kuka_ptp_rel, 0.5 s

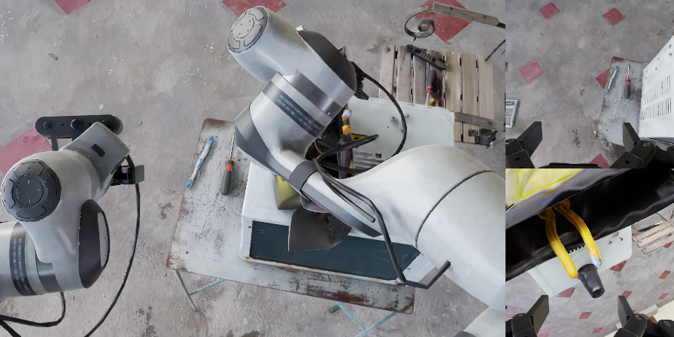R joints 78 1 -46 -109 -29 94 -24, 492 -127 559, 9 -55 -83, 86 -38 34, 78. L joints 4 -50 2 -162 -1 140 4, 400 314 537, 47 0 -88, 2 -100 1, 88. Camera 4 59 1438, 41 0 -91, -1 -100 0

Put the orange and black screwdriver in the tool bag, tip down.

R: PTP_REL {A1 -8.94, A2 -32.22, A3 5.46, A4 -18.92, A5 -10.93, A6 10.63, A7 27.71}
R: GRIP(88.2)
L: PTP_REL {A1 0.71, A2 30.25, A3 -9.97, A4 3.18, A5 1.08, A6 26.58, A7 -9.35}
L: GRIP(75.9)
